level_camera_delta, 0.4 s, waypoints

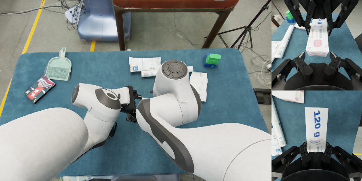R 101 711 220, 0 100 0, 0 0 -100, 56. L 24 739 219, 71 71 6, 8 0 -100, 85. Camera 864, -1 92 38, 100 1 0

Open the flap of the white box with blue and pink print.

R500500500500500500499 L499501501500500500500
